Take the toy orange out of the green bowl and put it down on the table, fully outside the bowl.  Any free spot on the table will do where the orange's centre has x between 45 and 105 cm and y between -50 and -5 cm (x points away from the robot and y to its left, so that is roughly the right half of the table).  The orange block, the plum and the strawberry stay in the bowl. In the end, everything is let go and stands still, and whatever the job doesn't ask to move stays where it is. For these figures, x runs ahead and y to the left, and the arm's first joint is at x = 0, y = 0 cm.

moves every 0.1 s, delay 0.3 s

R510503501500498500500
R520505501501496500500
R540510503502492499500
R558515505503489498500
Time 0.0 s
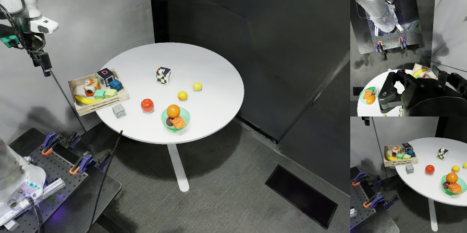C549 R365625419482597486427496568088e342526317

R573520508503487498500
R582523509503485498500
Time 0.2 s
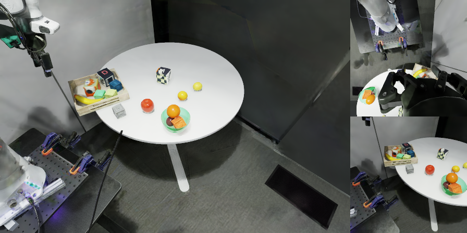C549 R367625418482597486426495567088e343526317

R587524511503483498500
R588525513503482498500
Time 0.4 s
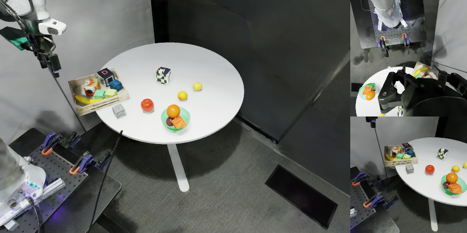C549 R375627418483598487422495562088e345526320

R589525514503482498500
R589526514503482498500
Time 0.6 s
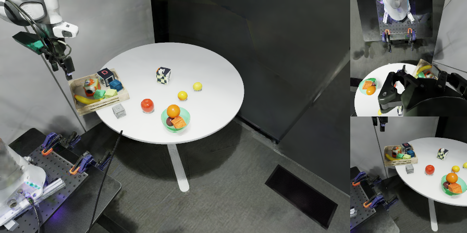C549 R387631419485598488418495557088e348525324

R589526514503482498500
R590527513503482498500
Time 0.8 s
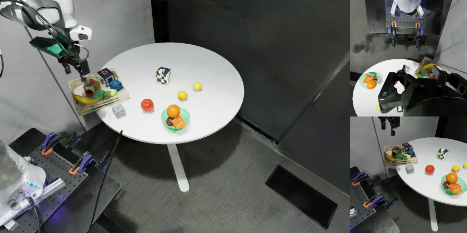C549 R399634419487599489413494549088e352524329

R590528513503481497500
R591529513503481497500
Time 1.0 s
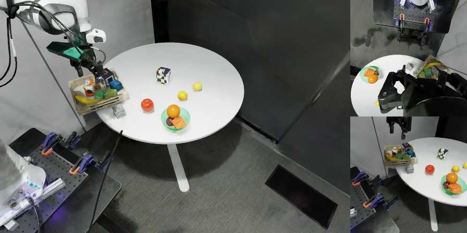C549 R412638420489599490409494542088e357525335

R590531513503481497500
R591532513503482497500
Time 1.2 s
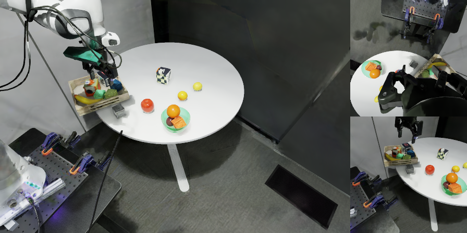C549 R424642421490599491406494534088e362526342

R591533514503482497500
R590535514503482497500
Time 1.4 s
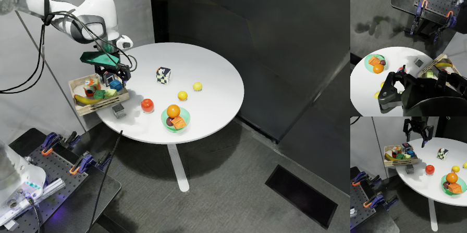C549 R436646422492599492403494525088e368527348

R588537516504482498500
R587539517505482498500
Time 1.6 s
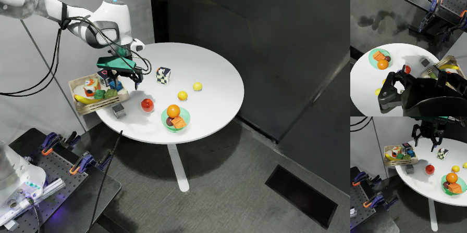C549 R449651423494600493401495516088e375530354

R581540517505483499500
R575540517505485499500
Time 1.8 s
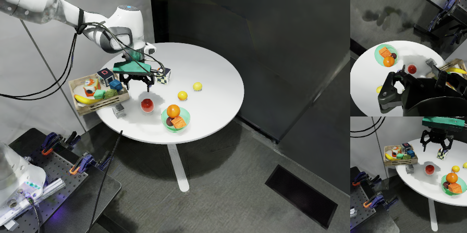C549 R461656423496600493400497507088e382535359

R563537517505487499500
R554534517505488499500
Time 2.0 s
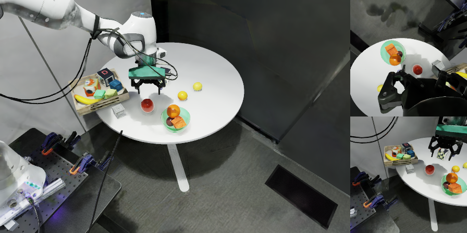C549 R473661424498600494400497498088e389540364

R542528517505490499500
R534523515505492499500
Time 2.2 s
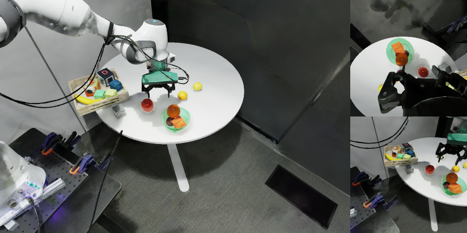C549 R483667424498600495400498491088e396546367

R525516514505494499500
R519511512504496499500
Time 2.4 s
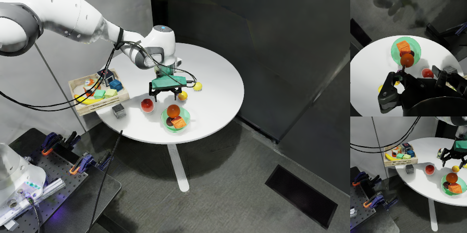C549 R490673425499600495401498485088e401552370

R513505511504497500500
R510501510504498500500
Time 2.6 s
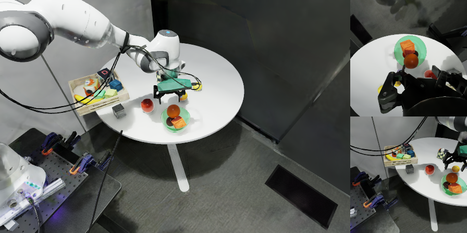C549 R494677426499600496402498481088e404556371

R508499509504499500500
R506498507503499500500
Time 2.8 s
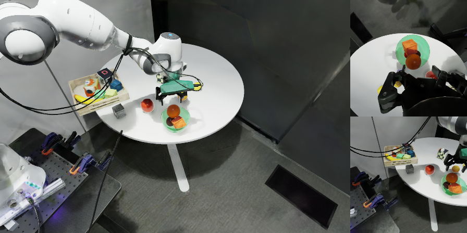C549 R495679426499600496402499480088e406558371

R505498506503500500500
R505498506503500500500
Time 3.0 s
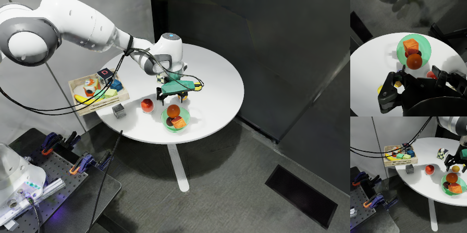C549 R496679427500600497402499479088e406559372

R504498505
R503499503
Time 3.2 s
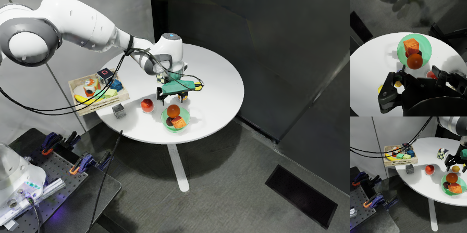C549 R497679427500600497402499479088e407559372

R502500502
hold
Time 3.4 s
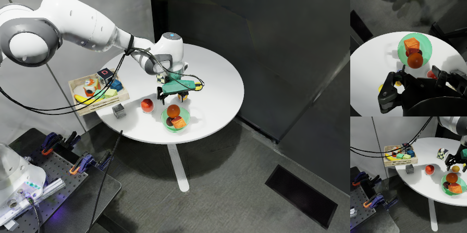C549 R497679428499600498402499479088e407559372

hold
hold
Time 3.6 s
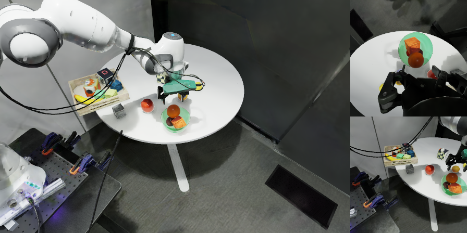C549 R498679428499600499402499479088e407559371

hold
hold
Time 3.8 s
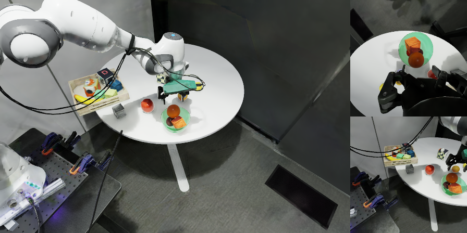C549 R498679429499600500402499479088e407560371

hold
R500510498
R500521497
R500531496
R500535496
R499532497500499500500
R499525499
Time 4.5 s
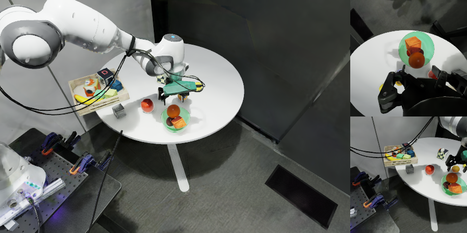C549 R498681428500600500402500479088e408561372

R500518500
R500513500
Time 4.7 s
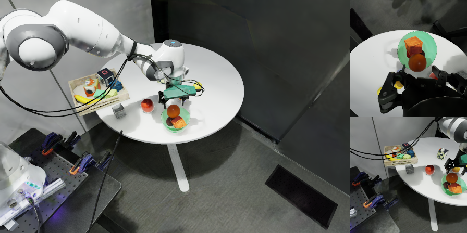C549 R498687428500600499402500479088e409563373

R501510500
R501509501
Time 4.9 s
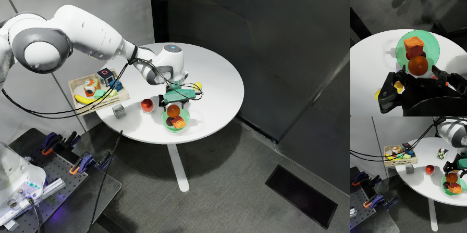C549 R498691427500600499402500478088e410565373

R501509501
R501509501
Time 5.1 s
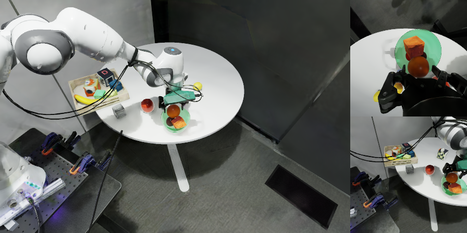C549 R498694427500600499402500478088e411566374

R501508501
R501507501
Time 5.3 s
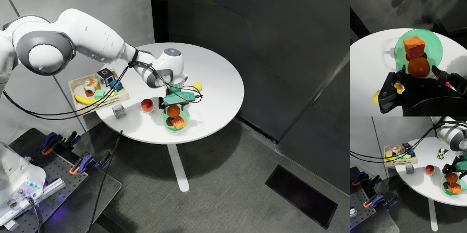C549 R498695427500600499402500478088e411567374

R501504501500499500460
R501502501500499500460
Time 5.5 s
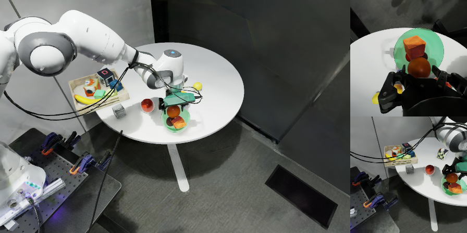C549 R498696427500600499402500478088e411568374

R501500501500499500460
R500500500500499500460
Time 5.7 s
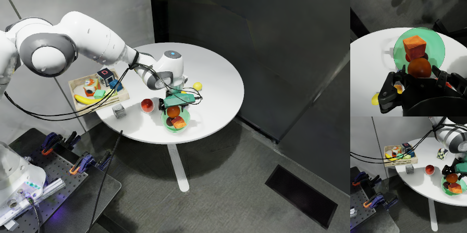C549 R498697427500600499402500478087e412569374

R500501499500500500460
R500501499500500500460
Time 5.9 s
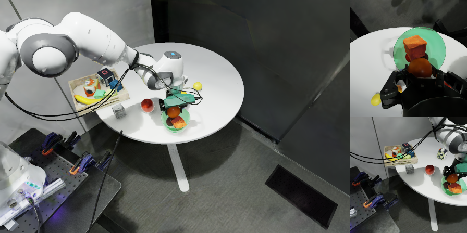C549 R498698428500600499402500478073e412569374

R500500500500500500460
R500500500
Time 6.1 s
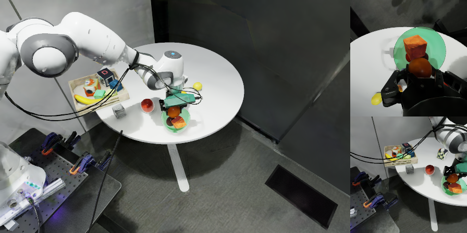C549 R498697428500600499403500478069e412569374

R500500500
hold
